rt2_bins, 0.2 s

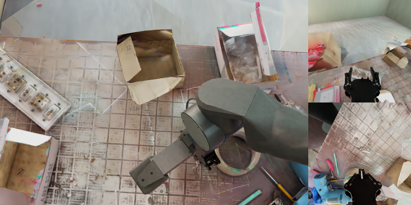R 337 -90 70, -2 1 -100, 78 62 -1, 4. L 471 333 212, 80 -23 -56, -26 -96 2, 70. Camera 149 -22 949, 31 3 -95, 9 -100 0

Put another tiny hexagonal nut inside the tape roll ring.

0 132 110 133 130 130 133 255 128 128 128 128 128 128 0
